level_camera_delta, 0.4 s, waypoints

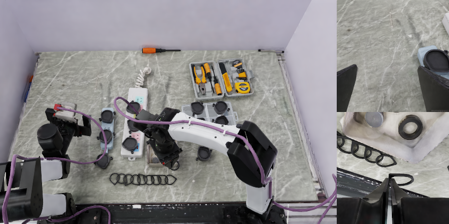R 13 898 324, -3 100 1, 86 2 52, 3. L -321 870 500, 12 17 98, 99 10 -14, 88. Camera 976, 1 86 51, 100 -1 0

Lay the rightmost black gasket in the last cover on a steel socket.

R494478626486565506497 L500500500500500500500
